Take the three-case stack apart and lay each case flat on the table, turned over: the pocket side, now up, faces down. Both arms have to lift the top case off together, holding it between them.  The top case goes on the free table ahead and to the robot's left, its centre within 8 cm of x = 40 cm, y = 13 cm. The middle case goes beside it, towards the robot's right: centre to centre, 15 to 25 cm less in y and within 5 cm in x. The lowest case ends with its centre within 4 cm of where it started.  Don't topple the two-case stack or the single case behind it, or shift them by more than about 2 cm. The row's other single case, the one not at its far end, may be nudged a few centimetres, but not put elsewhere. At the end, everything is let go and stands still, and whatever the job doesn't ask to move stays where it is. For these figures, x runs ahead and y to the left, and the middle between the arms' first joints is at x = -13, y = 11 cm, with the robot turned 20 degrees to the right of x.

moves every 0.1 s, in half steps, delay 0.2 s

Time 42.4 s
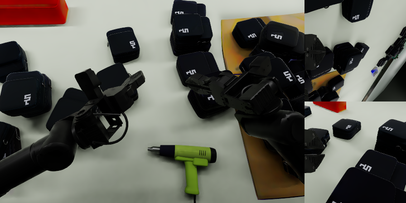C568 R538648326452569554547572449005e620634232 L496639328541544580583445488000e396628231

R645506500495512493500 L588528466504492501500
R636524505495510493500e539464445 L589538468504492503500
R626534508495510493500e526474452 L589546468506492503500
R618548509495510495500 L589554468506490503500e603560467
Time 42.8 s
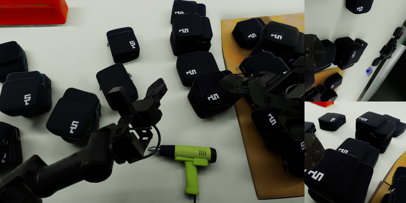C568 R566646326458572556547569446000e634624221 L513642323533539586585447491000e416646233

R614552512496508497500 L587558469504490503500e606554460
R606554511496508497500 L583560469502492504500
R600548511495508495500 L573554472502492504500
R573538507496504497500 L556540479502494502500
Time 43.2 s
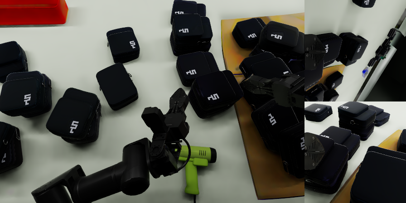C568 R588654329463574557546567442000e638619213 L530650318526534590586450495000e436657228

R553528503 L538530485502496502500
R526516501 L517516494
R512510498 L507508495
R504504498
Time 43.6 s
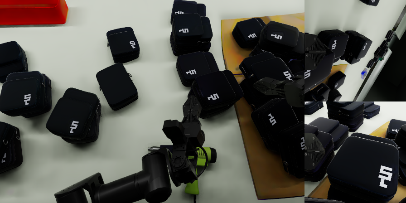C568 R601660331465575556546566441000e639616212 L540657314521532592587451497000e447661225

R504504498
R504504498
R502504498
R502504498
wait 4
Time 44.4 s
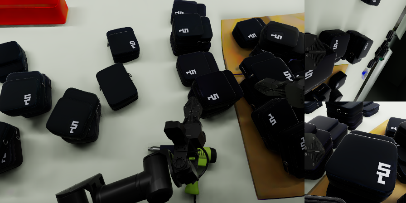C568 R601661330465575556546566440000e639617212 L541658314521533592587452497000e448661224

R495508507500502498500 L501508506
R490516513 L502516514
R475530521498502502500 L499534526498496500500
R470542530499504504500 L499546536
R465550529 L500554534
R469550524499502504500 L500558532500496502500
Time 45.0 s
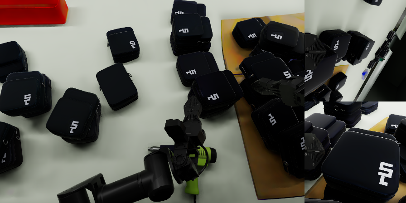C568 R600666333467576556545564438000e638619215 L541662317521532592587451498000e449661225

R473542513 L507546523e516498514
R474530505 L512538515e516496518
R473516497 L521518509
R473506491 L525510507
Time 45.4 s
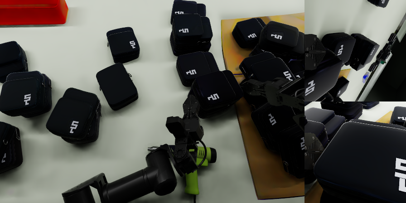C568 R595675337467576556543564437000e634625218 L542671322519533593587451499000e452661225

R475498491 L519498508
R481494490 L513492506
R479476491 L512474500e500492528
R478462489 L512456498e494490533
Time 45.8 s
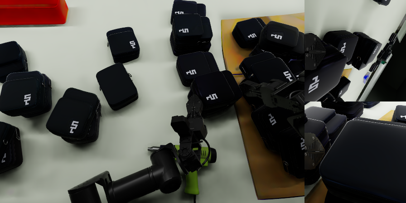C568 R593676336468576556543564437000e633626218 L546673324518533593588452500000e456660228

R478446489501494504500 L514434496
R478440487501494504500 L513430494
R476450489500494502500e500500500 L511440495
R477464491500494502500e496506501 L510454497
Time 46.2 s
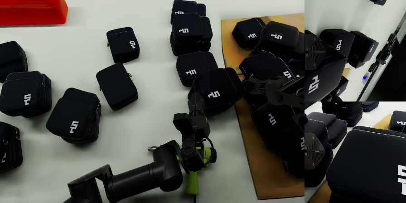C568 R593668336469577556542564436000e634624218 L546666323517534593588452501000e455659232

R473482493501494504500 L508474499
R473492493501494506500 L508486501
R473498493501494506500 L508494499
R475500493501494504500 L508494499
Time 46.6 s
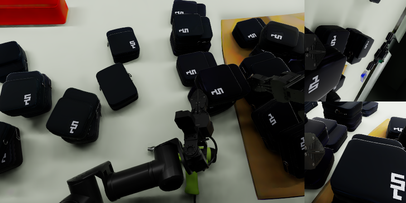C568 R594662335470577557543564436000e634624218 L547660323517533593588452501000e455658234

R475502491501494504500 L508494499
R475502491499494504500 L508494499
R475500491499494504500 L508494499
R475500493501494504500 L508494499
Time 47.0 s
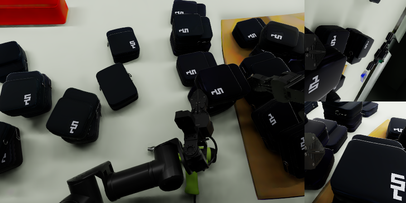C568 R594662335469576557543564437000e634624217 L547660323517533593588452501000e455658234

R475502493501496504500 L508494499
R475502491499496504500 L508494499
R475500491499494504500 L508494499
R473500493501494504500 L508494499
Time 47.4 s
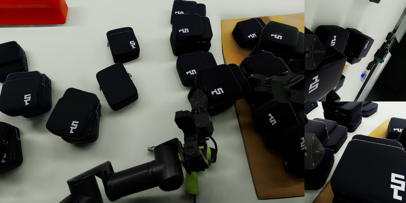C568 R594662335469576557543565437000e634624217 L547660323517533593588452501000e455658234

R473500493501494504500 L508494499
R475500493501494504500 L508494499
R469496492498484502500 L502490498498502496500
R462494489496474501500 L498488498493502493500
R452486488492458497500 L488480498488502487500
R444484485489446495500 L479476495484500486500
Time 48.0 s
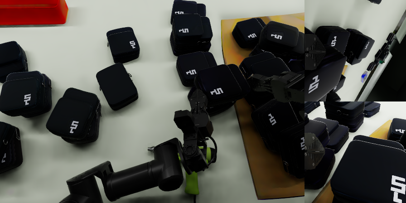C568 R593661335467577555546564438000e634623220 L546659323518535592587451502000e454658234

R436472488489436493500 L475470493482500482500
R432468491489430493500 L473470493479502480500
R427460495492430497500 L469472494479502480500
R425458497492432499500 L469470494479500480500
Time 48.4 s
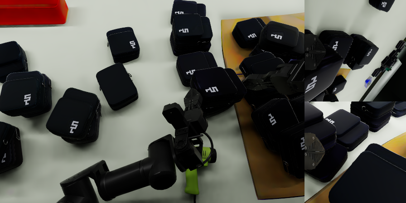C568 R588660332458585533571553454000e632617234 L540657322520545587582443510000e451658233

R414462491493446509500 L458474489475502479500
R403464486495462521500e463460559 L446474487471502479500
R387472466495486539500e508492497 L424476486465502478500
R377476451492506549500 L411474483461504477500
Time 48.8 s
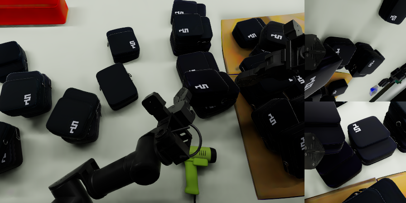C568 R577655329451587508585550482000e623611252 L530653320526558578573436523000e444658233

R377488437484518550500 L405478484461504481500
R380496433478522545500 L407482486463502482500
R391502437466528533500 L420494486466502486500
R401508438455530524500 L430502489470502490500
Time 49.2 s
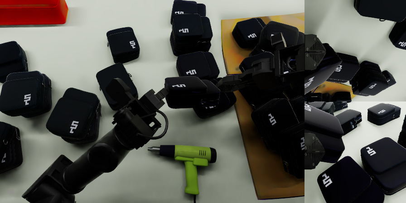C568 R557653322429570508565570470000e627615245 L511652317535574557565437542000e430654234

R410512441450530517500 L440506490473502491500
R411510447446534517500e449586462 L442512489473500493500e436456500
R415510448445530511500e455562478 L448516487473500493500e439454500
R413512451445530513500 L446516491473500493500
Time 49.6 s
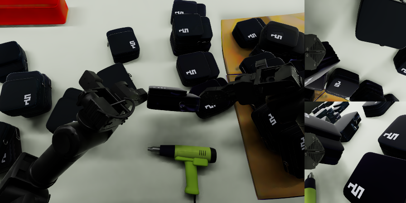C568 R542657313424564506545560433000e624629234 L495654314540583538561445557000e415645235

R422520456447532511500 L456526489469498494500
R428530455447532509500e433558484 L462538487466494498500e465460511
R434540458447532509500e421564484 L470546488462490501500e467452524
R437542464445534511500 L472554489460488503500
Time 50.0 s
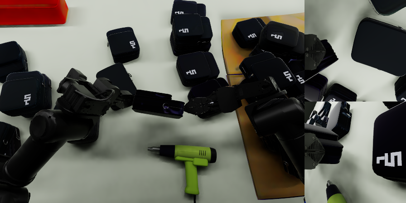C568 R530663305422562501521528406000e616639231 L483660312541589520558457570000e405638235

R448544470453528508500 L484556486464490501500
R452544474461522507500e442534487 L488554487470492500500
R465540482474514505500e448530485 L498548488480498499500e494482515
R472536485485508506500 L505542489488500500500e493484509
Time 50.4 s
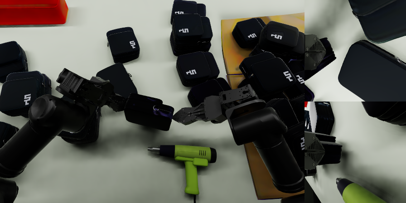C568 R522673300420560498496492400000e605648228 L476671311538592501550479584000e401631239

R483526492495502505500 L511534489494502499500
R487522496 L513528488498504496500
R501516496 L509518489498506496500
R509510491 L500512488496504497500e490486499
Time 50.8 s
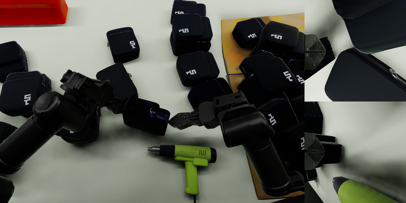C568 R519680298419558497491483402000e599651225 L473678311537593496548485586000e400628241

R517500492512500498500 L491490495504506498500e479474497
R522494495522500497500e509506459 L478474505510506501500
R520494497537500493500e510508438 L481450508520510501500
R512494498549500492500 L487436508526514501500
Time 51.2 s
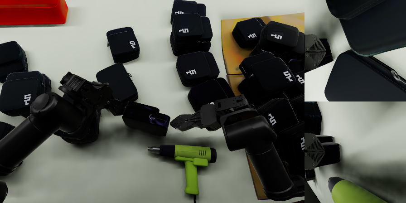C568 R522681297419558500491489401000e601652220 L473679310539592495551483585000e398625239

R505496495557498489500 L491430505530516500500
R505498495561496488500 L493430507533516502500
R501496492561486488540 L493438509533516502500
R501498492557480487540e528484452 L494446513530516500500
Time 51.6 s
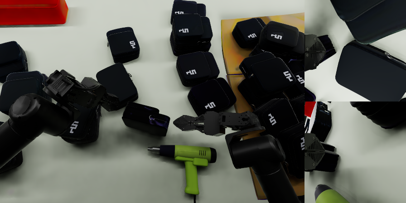C568 R524680299423560523492527404000e604652208 L470667312539592509558468575000e391618235

R499496496555474485540e531482478 L490460517526514501500
R498498496553470485540 L491468523527512503500
R498496498554466483540 L493472523525512503500
R496498499552464481540 L493470523524512501500e492488485
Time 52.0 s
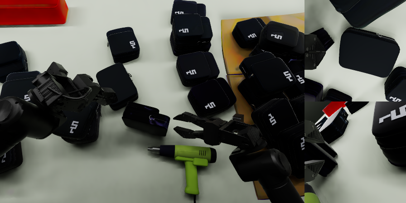C568 R524678298424554536511565425042e611648199 L469657315540588524566454559000e387611230

R496494502552466481540 L491470525526512501500e492488483
R497492504554466483534 L489472526524512501500
R496492501554466483522 L489474524525512503500
R496492502554466483510 L489472526525512503500
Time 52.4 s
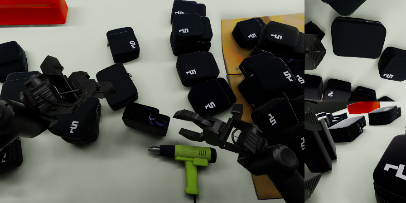C568 R523677298421549537535585461091e618643203 L468651320543583537571444543000e385607227

R494490503554464483500 L491474523524512501500
R494488503554466483500 L489474524524510501500
R494488503554466483500 L489478522520510501500
R492486499554464483500 L490476519520510501500
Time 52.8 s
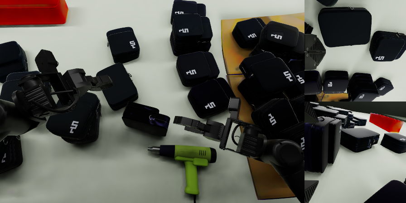C568 R522676299418545535550586508108e623640208 L467645325546575547574438526000e383602225

R494486501554466483500e506492513 L491476521520510501500
R492486501554466483500e505492509 L490478519521510503500
R490486501555464485500 L491478521520510501500
R490486499555464485500 L490478519520510501500
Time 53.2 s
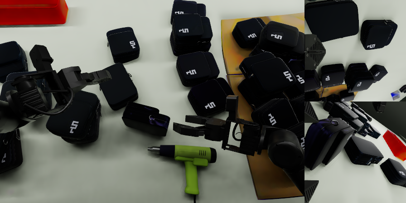C568 R522674299415542532553567552108e625637211 L466640329550567555576436510000e382598223

R492488497554464483500 L491478521520508501500
R489488495552464483500 L492478519520508501500
R492490497548468484500 L492478519518508502500
R492492497547470486500 L490480519516508502500
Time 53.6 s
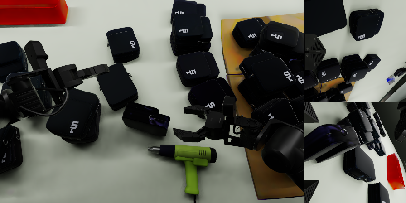C568 R521672300413541526541533585108e628634213 L465636333554559561576436494000e381595223

R494494497535478489500 L494484515512506500500
R496498497521484493500 L495488511508504501500
R498498498510492497500 L499492504
L498494502
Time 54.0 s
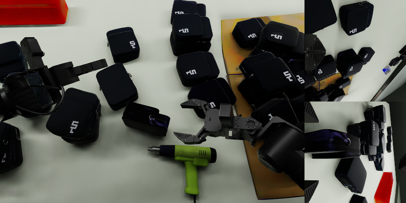C568 R519670300412542522526503597108e629631215 L464633336557553563576437484000e381594222

L498494502
L498496502
L498496502
hold
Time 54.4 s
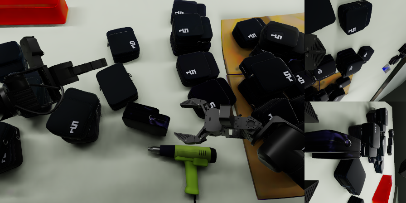C568 R519670300412542522524500597108e629631216 L464632337557552564576438483000e381595222

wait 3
R488504498
R477510497
R457516497
R445522499
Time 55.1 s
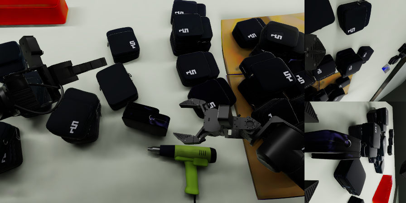C568 R518671299412543522524500597108e628632216 L464632337557552564576438482000e381595222

R438526502
R436528504
R444524507
R453518508
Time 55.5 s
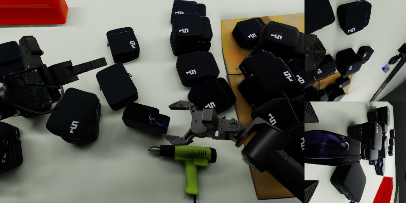C568 R508676300412543522524500597108e622638219 L464632337557552564576438482000e381595222

R471512510500500500460
R483506506500500500460
R492504503500500500460
R496502501500500502460e491508495
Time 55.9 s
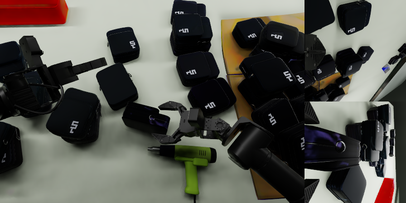C568 R500679301412543522524500597097e616643222 L464632337557552564576438483000e381595222

R498502500500500500460
R500502500500500500460
R500492500500500500460
R500482500500500500460
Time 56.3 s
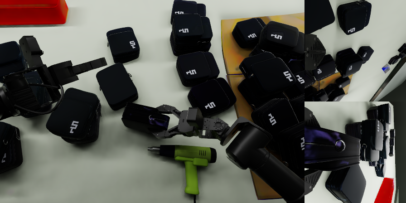C568 R499679301412542522524500597070e615643222 L464632337557552564576438483000e381595222

R500458502
R501438506500502502490
R505430520493510507490
R508432531483516512490
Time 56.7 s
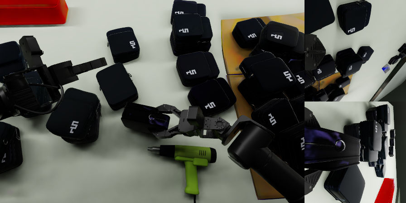C568 R499675301412543521524501597070e615643222 L464632337557552564576438483000e381595222

R515444553472526520490
R519452566465534525490
R524466574459540527490e438542492
R524468576457542530490e423544494
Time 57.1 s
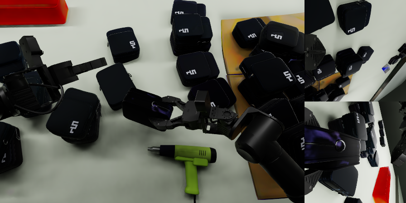C568 R501664308412538527537520591070e612644224 L464632337557552564576438483000e381595222

R524468576455544530490
R526468573455542530490
R519476570456542532490
R517484568456542532490
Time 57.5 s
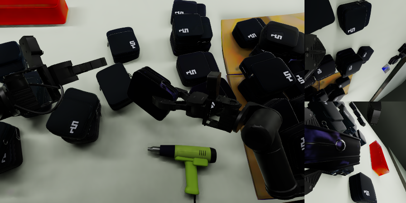C568 R506659322415533542553554565070e598652223 L464632337557552564576438483000e381595222

R508494560456542532490e426514505
R505498558456542532490e440508502
R500506530474524517490e474502501 Le500496498
R498504531474522519490
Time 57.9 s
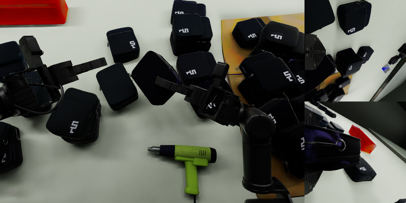C568 R509657335424532556553581526070e581656225 L464632337557552564576438483000e381595222

R503506522479516513490e488500502 Le500496498
R495498509493506507490e512498500 Le500498498
R501504522481518510490
R501504520481516512490e490500501 Le500500498
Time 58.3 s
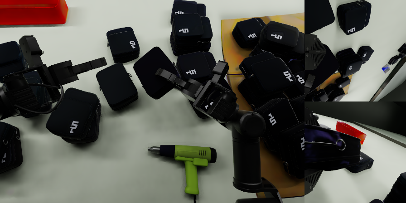C568 R509659340429534561546588505070e576656225 L464632337557552564576438483000e381594223

R493496507495506509490e514498502 Le500500498
R503504520485514510490
R498502514485514510490e497498504 Le500500498
R495500523480520515490
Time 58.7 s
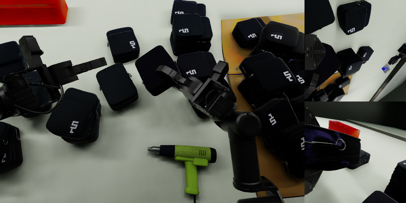C568 R510660343433537564541591491070e576656225 L464632337557552564576438483000e381594223

R501502524477520513490
R493498521482516514490e488496514
R500496514491508509490e509496509
hold
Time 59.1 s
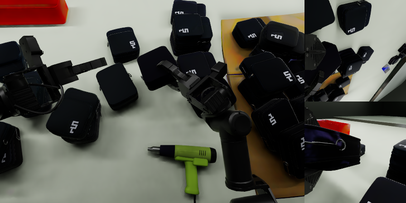C568 R510661348438541567530591473070e572656226 L464632337557552564576438483000e381594223

hold
hold
hold
hold
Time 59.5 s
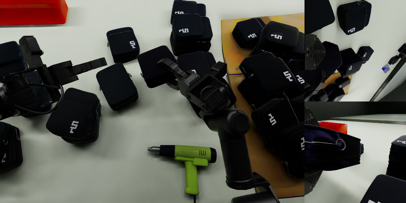C568 R510661349438541567528591470070e573656227 L464632337557552564576438483000e381594223

R495508507
R492520513
R480540519e520494516
R473552524e525490523
R475562523
R476560521
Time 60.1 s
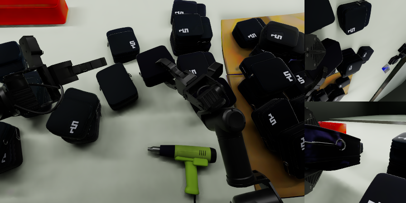C568 R507666352438540568527592470070e574655229 L464632337557552564576438483000e381594223

R482550516
R483542512e519490522
R485534512498500498538e524486527
R489534511497500492538
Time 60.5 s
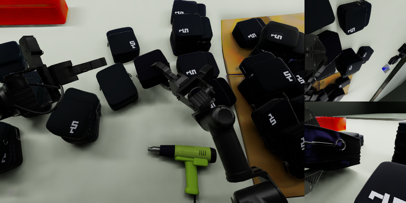C568 R503677356438540567527591470070e575654233 L464632337557552564576438483000e381594223

R487534510493500493535
R485524512493500495519e504484532
R487520510493500493506e512482533
R493522507495498491500
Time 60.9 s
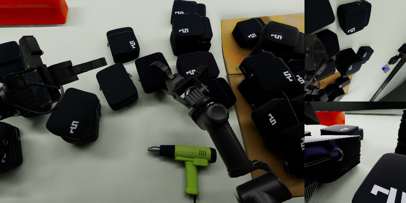C568 R501683358440544566529590467105e577651238 L464632337557552564576438483000e381594223

R501518496491498489500
R512516484486500488500
R521506473489500491500e532496498
R532504466491500493500e547498490
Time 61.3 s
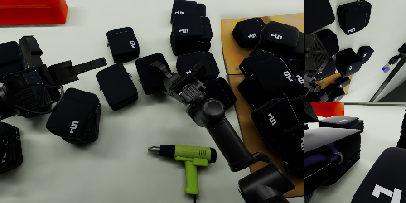C568 R501687359443553563536585461108e579649242 L464632337557552564576438483000e381594223

R541506458495498493500
R538502453
R542488450498502496500
R542470452496502497500
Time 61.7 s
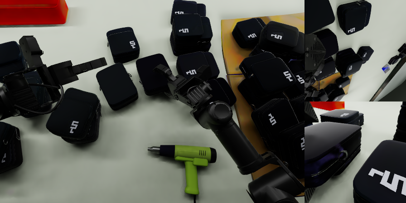C568 R507687352445558560539581457108e586649240 L464632337557552564576438483000e381594223

R539436459496502497500 L504502498
R546420462493504493500 L508502497500498500500
R562416468491504493460 L535512489498492500500
R583428471489504493460 L562522480498490500500
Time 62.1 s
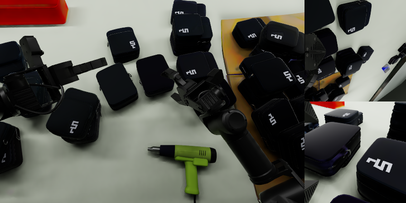C568 R516679343448563558542578453108e594650233 L464632337557552564576438483000e381596223

R618450479489506491460 L604532460496488501500
R635466481489506489460 L621538456494482501500
R649478481488508487460 L643534449494484499500
R649478479488506487460 L641534452494482499500
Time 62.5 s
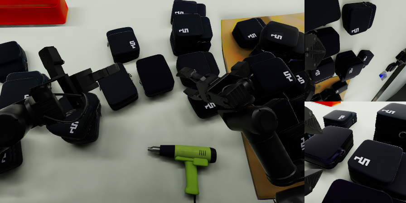C568 R534666337453570554544571446068e604646232 L477637333547555569580440493000e386609226

R647484481489506489460 L641536452494482499500e639652545
R645486483489506489463 L641542450494482499500e659636532
R631500487489506489475 L633548453492484499500
R618508495491506491489 L623560456490486501500
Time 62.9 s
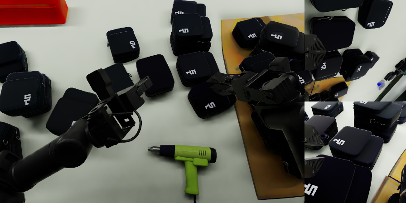C568 R562661332460578549548563439018e619638228 L503644325535557574580441507000e408639235

R599522499491506493500 L610564462492486503500
R587530505493506493500e535460493 L604570462494486503500e630552463
R571532507493504495500e532462496 L594572464494486503500e619540454
R569532505493502495500 L588570463490488501500
